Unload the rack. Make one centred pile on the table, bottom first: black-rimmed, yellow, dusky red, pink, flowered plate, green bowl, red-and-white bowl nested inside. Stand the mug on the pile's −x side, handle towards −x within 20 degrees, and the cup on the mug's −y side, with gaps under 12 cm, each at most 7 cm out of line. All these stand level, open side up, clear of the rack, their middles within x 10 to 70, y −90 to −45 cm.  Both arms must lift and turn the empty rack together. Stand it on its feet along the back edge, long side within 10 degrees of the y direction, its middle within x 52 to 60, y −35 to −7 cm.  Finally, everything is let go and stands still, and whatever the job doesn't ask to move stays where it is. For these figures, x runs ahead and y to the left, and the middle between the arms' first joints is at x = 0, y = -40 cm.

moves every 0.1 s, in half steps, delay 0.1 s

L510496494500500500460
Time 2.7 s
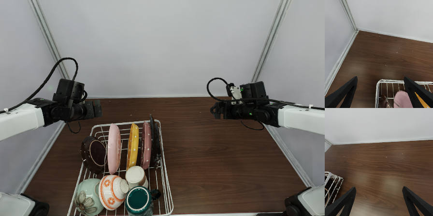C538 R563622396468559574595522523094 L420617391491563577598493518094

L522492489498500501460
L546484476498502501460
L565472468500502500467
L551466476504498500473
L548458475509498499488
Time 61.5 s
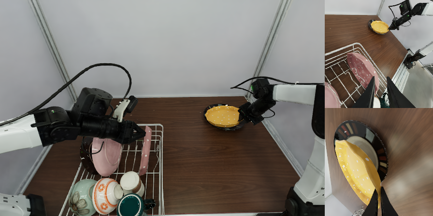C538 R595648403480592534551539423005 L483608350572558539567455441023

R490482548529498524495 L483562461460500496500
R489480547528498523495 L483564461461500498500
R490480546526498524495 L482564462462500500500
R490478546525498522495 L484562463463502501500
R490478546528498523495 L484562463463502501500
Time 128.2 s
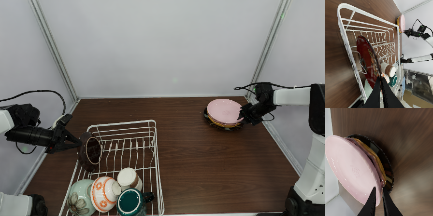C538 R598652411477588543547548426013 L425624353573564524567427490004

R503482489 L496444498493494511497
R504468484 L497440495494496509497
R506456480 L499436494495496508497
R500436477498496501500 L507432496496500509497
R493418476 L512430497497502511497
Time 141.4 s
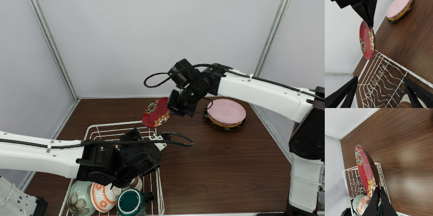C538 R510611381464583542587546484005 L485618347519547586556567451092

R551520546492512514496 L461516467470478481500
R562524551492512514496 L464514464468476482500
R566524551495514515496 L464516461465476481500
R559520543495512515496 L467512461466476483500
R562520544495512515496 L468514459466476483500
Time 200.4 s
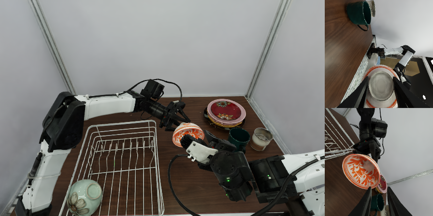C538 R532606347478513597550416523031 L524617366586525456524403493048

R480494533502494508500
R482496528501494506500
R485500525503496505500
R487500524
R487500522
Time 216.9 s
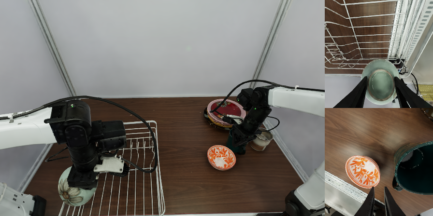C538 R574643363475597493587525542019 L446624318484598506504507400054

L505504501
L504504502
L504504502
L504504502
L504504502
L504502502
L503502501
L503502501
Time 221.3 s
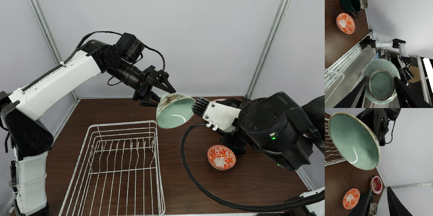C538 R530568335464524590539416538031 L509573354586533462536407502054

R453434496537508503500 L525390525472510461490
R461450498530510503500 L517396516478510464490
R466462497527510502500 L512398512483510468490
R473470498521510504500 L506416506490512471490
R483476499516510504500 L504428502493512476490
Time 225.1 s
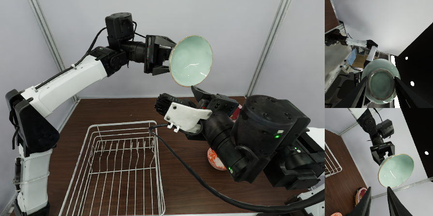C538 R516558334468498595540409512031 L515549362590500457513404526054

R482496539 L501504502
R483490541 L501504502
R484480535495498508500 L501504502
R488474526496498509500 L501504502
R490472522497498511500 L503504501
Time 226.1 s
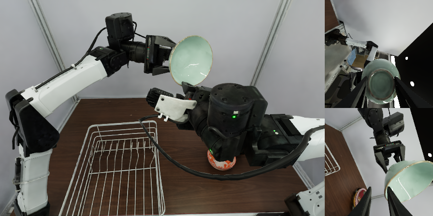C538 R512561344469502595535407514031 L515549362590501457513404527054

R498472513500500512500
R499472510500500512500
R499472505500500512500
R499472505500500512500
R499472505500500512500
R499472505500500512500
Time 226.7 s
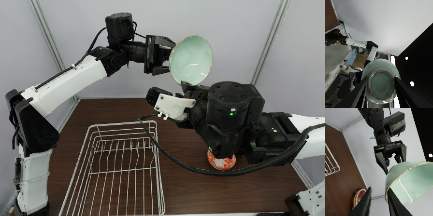C538 R511560345469503595535407514031 L515549362590501457513405527054

R500474504500500512500
R502480503499500510500
R503488501500500507500
R503494501
hold
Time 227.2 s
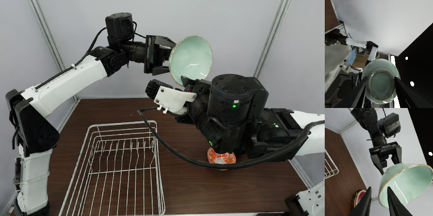C538 R511557346468501595538409514031 L515549362590501457513405527054

hold
hold
hold
hold
hold
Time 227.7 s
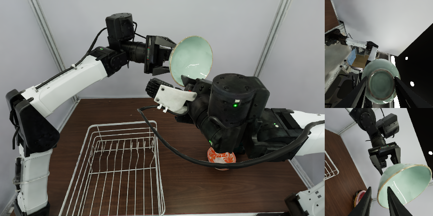C538 R511557346468501595540409514031 L515549362590501457513405527054

hold
hold
R500504500499500498468
R500502500499500498468 L500498500
R500504500499500498482
R500504500501500495495
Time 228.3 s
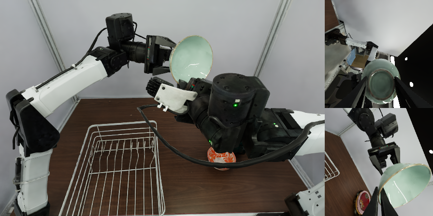C538 R511557346469501595542411515005 L515549362591501458514405528054

R500504500500500493495 L500500500503500501526
R500504500500500493495 L500500500503500501526
R500504500500500493495 L500500500503500501524
L500506500
R499494498 L503510501
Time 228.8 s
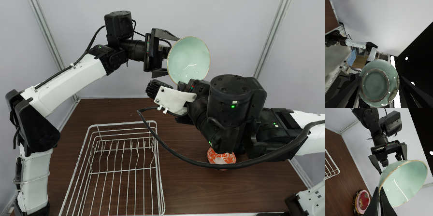C538 R511558346468502595538409515003 L515548363591501459513404526078

R500492500 L501508502
R500492500 L501506502
R505490497 L499504503
R509492495 L493504504
R519490493 L485504509
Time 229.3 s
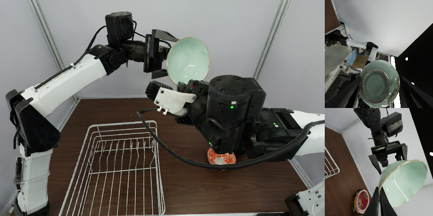C538 R511558346468503595537408515003 L515549363591501459514405527078

R531490493501500506497 L477504512
R554484507499500510497 L471512513500498504479
R575476520497500514497 L468520513501496506479
R588470537492500517497 L476528503505492511486
R591472550488500519497 L485530491506492513500
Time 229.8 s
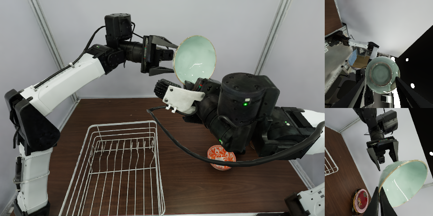C538 R519556348468502595539409515003 L512552366592504460516405527058

R583480552486496520497 L492530479506490517500
R576492547483494518497 L501530467510488520500
R571496543482492516497 L510534454512488523500
R571498539479492515497 L517542447512488528500
R552494524483492515497 L510528454511490522500
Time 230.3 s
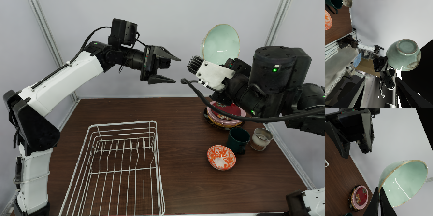C538 R536555361471509595544413522003 L514562363592517465527408526058

R556488522480492517497 L506524452514490522500
R561484524478494518497 L505526450517490525500
R574482532474496518497 L509530441519490528500
R581488537470502516497 L509536431520490532500
R575496534466500514497 L507538430521490534500
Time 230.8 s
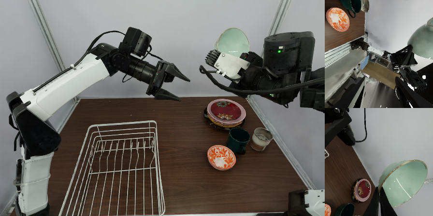C538 R549558370473525593546418535003 L519573354588536469544413523058

R555500525470498512497 L500530442520490530500
R538518535465498505497 L494536445521488531500
R524532546462496500497 L494544448521488534500
R516532549467496499497 L491544451520488532500
R514534554468498498497 L491544451519490531500
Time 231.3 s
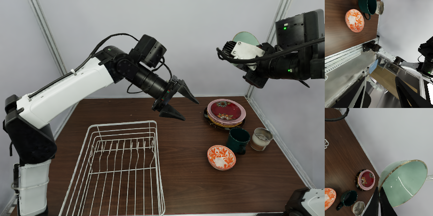C538 R561563380478546586546428551003 L522583343579556476560422515058

R512532551472496496497 L486546454519490531500
R512526558476496496497 L483544457519488531500
R513528564480496494497 L482540455520488530500
R512536563480496491497 L480538456520488530500
R512536563482496490497 L477536458519488528500
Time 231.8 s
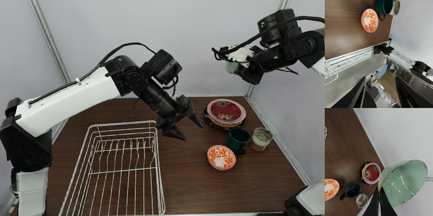C538 R566575391482566573543438566003 L522594333566573484575434508058

R508520547490496495497 L476524472515486521500
R509522546491496494497 L473524474515484521500
R512524547491494494497 L472524473517484520500
R514530557490494492497 L469528465519484524500
R511524552494496494497 L472520470516486518500
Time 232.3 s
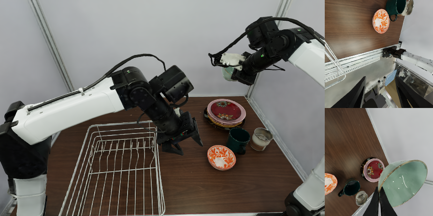C538 R569585400486576563538446575003 L520603326554584492584446503058

R510536548490496492497 L471522471516484518500
R512540542490496492497 L467526476517482520500
R516542549490494492497 L462534472519480524500
R514532543493496493497 L466522474518484517500
R517540539490496492497 L462526476518482517500
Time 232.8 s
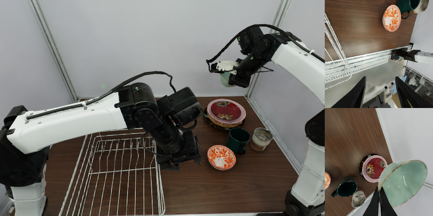C538 R572598409490584553534453581003 L518611318541591502591459500058

R515544536490496492497 L457528479520480518500
R517552536488496491497 L453534477522478521500
R516542530491498494497 L460522480519482516500
R518550526489498493497 L455526483519480516500
R517554520488498491497 L448534487520478518500
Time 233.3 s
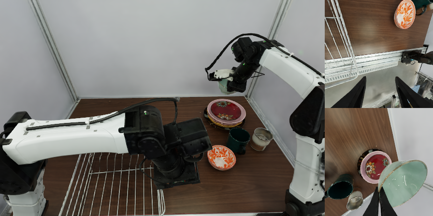C538 R576610414495590543530460587003 L514619311530595512595470500058

R519560519487496489497 L441544484522478521500
R517554516488498491497 L448530485519480516500
R516550511488498491497 L453520491519482512500
R518538506490500492497 L455516499518482510500
R515532502490500492497 L454516502518482510500
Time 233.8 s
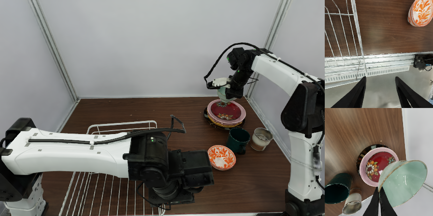C538 R578622416498594534527468591003 L507628307517596521598482503058

R517532501490500492497 L458510500517484508500
R516530500490500492497 L461506501516486507500
R516522500493500493497 L464504506513486506500
R517516497495502491497 L465504507512488504500
R516514495495502491497 L465502507512488504500
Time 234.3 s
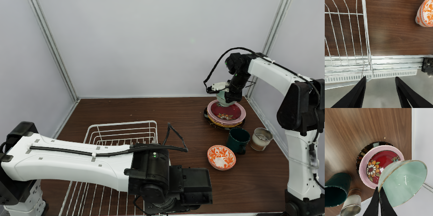C538 R579627417500596529525472592003 L504631305512596526599486505058

R516516495495502491497 L464504506510488505500
R515522493493502493497 L467500504512490504500
R515524493493502493497 L470498504511490503500
R514520492493502493497 L470496509511490503500
R514518492494502494497 L473492509508490502500
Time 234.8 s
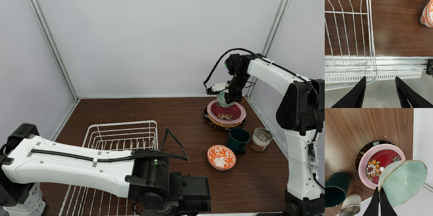C538 R580629417501596529525472593003 L502633304509596528599489506058

R512516493494502494497 L477490512508492502500
R512514493494502494497 L477490512508492502500
R512512493494502494497 L477490512507492500500
R512512493494502494497 L478490511507494500500
R510510494495502496497 L484490505504496500500
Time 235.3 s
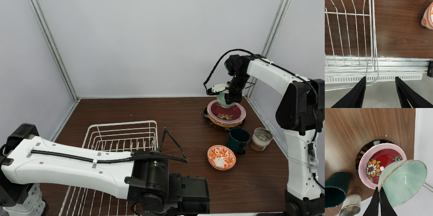C538 R580630417502596528525473593003 L500633305507595530599489509058

R509506495 L494490501
R506502494
R502502496
hold
hold
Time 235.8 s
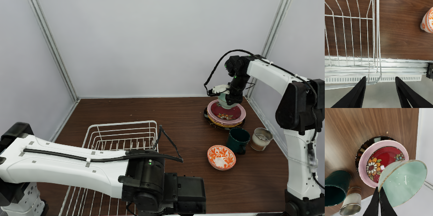C538 R581630416504596526525474593003 L499632305508594532599488510058

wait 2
R500510500
R500518500502498499497
R501530502504498500497
R501528509510496501497
R499514517515496502497
R497488525521496504497
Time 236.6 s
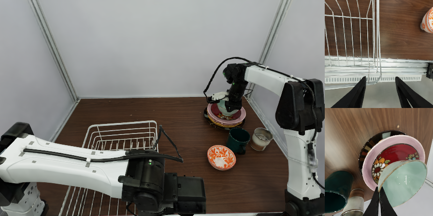C538 R582640413505598521524478595003 L499632305508594532599488510058

R496486521518498503497
R497490514514498503497
R497494507512498504497
R498498504509498504497
R498498501507498503497
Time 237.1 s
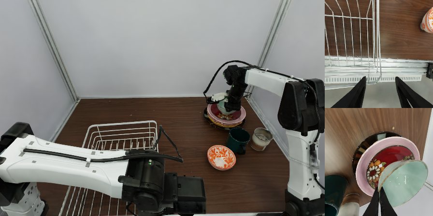C538 R582641416505596528523472593003 L499632305508594532599488510058

R498500501
R497504499
R498502497
R496502493
R497500490
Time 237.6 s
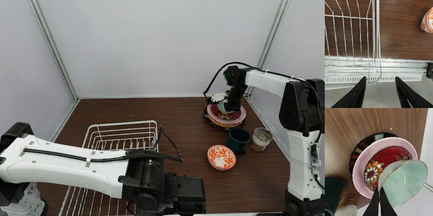C538 R582641417505595530522469593003 L499632305508594532599488510058

R497500490
R497500490
R497500490
R497500490
R498500489
R498500489
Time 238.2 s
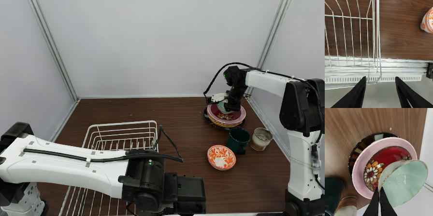C538 R582642417505595531522469592003 L499632305508594532599488510058

R499500491
R499498491
R499498491
R498498492
R497498495
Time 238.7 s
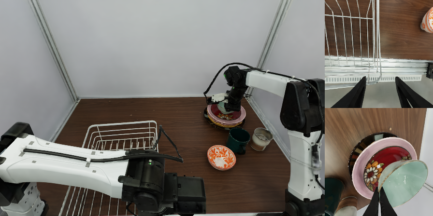C538 R583642417504595531522469592003 L499632305508594532599488510058

R497498495
R497498495
R498498497
hold
hold
hold
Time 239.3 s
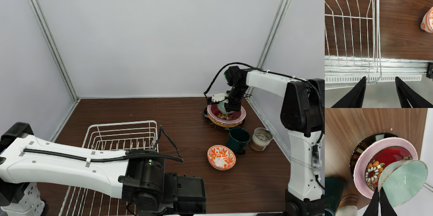C538 R582641417504595530522469593003 L499632305508595532599488510058

hold
R498500501500500500516
R498498501500500500516
R499498503501500502514
R499494514507500500500
R499494514507500500500
R499494514507502500500
R501490513507502500500
R500486512507500500500
R500476507506500499500
R500464504506500499500
R496448493
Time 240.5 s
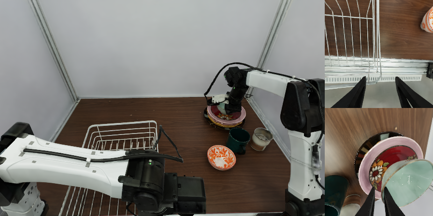C538 R582642414503596527522473594018 L499632305508595532599488510058

R494434483
R486432457503496498508
R481436439501492497508
R472456419500488496506
R468484402494486494500
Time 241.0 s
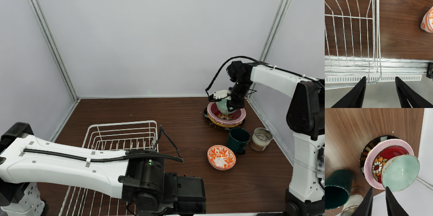C538 R580631409501595530520470593025 L499632305508595532599488510058

R475506401491486494500
R477514409494486494500
R481516411497488495500
R479516412500486496500
R483508445504490495500
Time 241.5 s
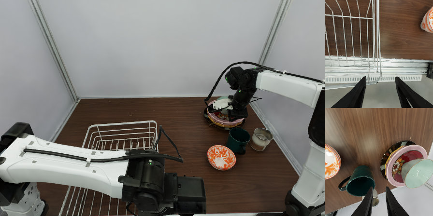C538 R575632388500597524509476597025 L499632305508595532599489510058

R483510449505490497500
R484516447507492496500
R483526426503490493500
R487516445504492495500
R488514449505492497500
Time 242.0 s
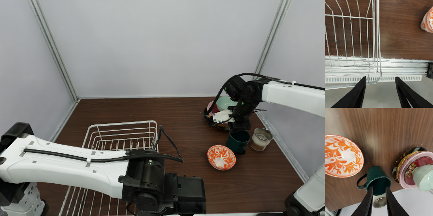C538 R571634373499597524500476597025 L499632305508595532599489510058

R491520447505494497500
R490532426504492495500
R489524443502492496500
R487520447505492497500
R488524446505494497500
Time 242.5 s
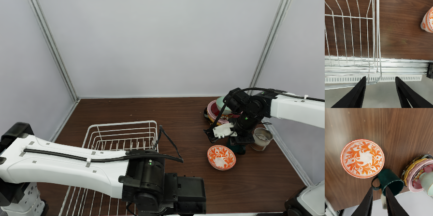C538 R568636362497597525492474596025 L499632305508595532599489510058

R487534426501492495500
R491526442501494495500
R491524454502496496500
R495528461502498496500
R498534454501496495500
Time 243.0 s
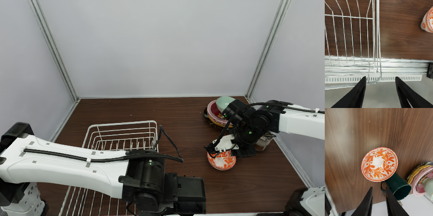C538 R566639350495597525485475596025 L499632305508595532599489510058

R494530459
R497520480
R498520489502502496500
R499522491
R497524488502500496500
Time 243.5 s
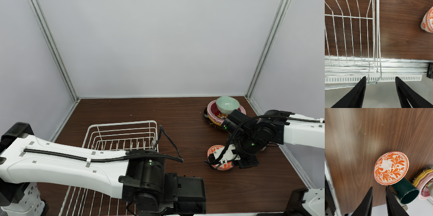C538 R564642343494597524482475595025 L499632305508595532599489510058

R499524487
R498522489502500496500
R501518497
R501522502
R500526504
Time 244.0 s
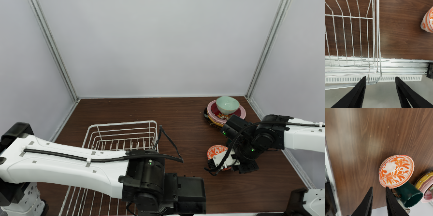C538 R564644340494597524480476595025 L499632305508595532599489510058

R502524503
R500520504
R503516505
R503516505504502495500
R505516504503502493500
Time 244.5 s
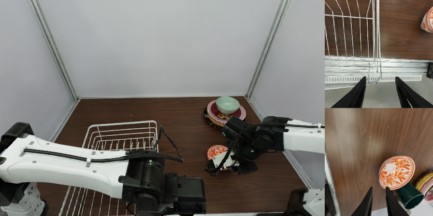C538 R563645341493597524480475595025 L499632305508595532599489510058

R505516504501502495500
R504514502
R502510503
R501508502
hold
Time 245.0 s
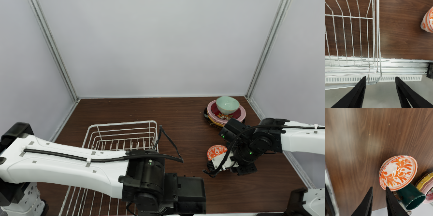C538 R564647341495597525480475595025 L499632305508595532599489510058

hold
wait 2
R500510500
R498518504
R497528507500498500500
R496528509
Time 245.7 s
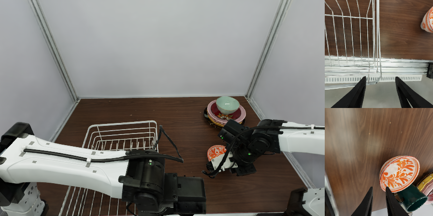C538 R564650341497597524480476595025 L499632305508595532599489510058

R495522510
R493516511
R491514512505498504500
R493516511
R497516511
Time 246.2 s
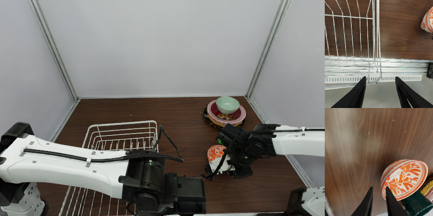C538 R563654342496597525480475595025 L499632305508595532599489510058

R497512511
R497506511
R498500508
R500498507
R501498506
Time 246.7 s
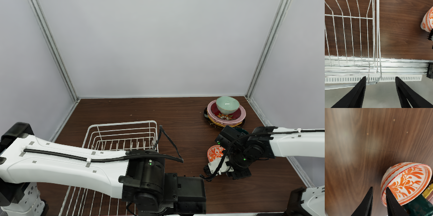C538 R562656342495597526481474595025 L499632305508595532599489510058

R503498505
R503498505
hold
hold
hold
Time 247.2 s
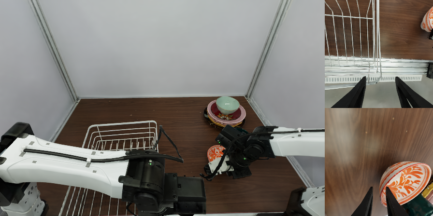C538 R563656343495596526480474594025 L499632305508595532599489510058

hold
R498500501500500500474
R498500501500500500474
R498492501500500500486
R499486498
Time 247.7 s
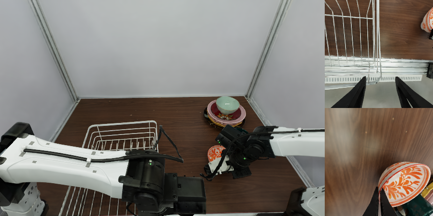C538 R563656343495596526480473594004 L499632305508595532599489510058

R499466503
R499448510497502499500
R501418528496506498497
R496396547499510498497
R502390572497516495497
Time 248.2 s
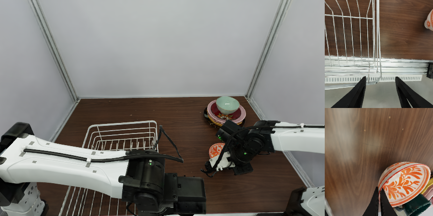C538 R563648347497597525482475595004 L499632305508595532599489510058

R512396582492518491497
R526406592490520487497
R531410596488520488497
R531424586489514490497
R530436576490512492497
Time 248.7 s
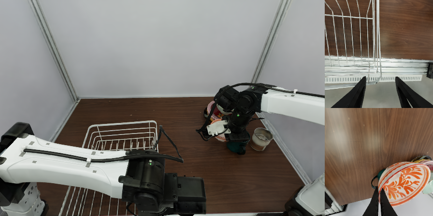C538 R566631368505597522496478597004 L499632305508595532599489510058

R528448565491510494497
R520462537492504495497
R519464542495504499497
R521464550496506500497
R524458570498508501497
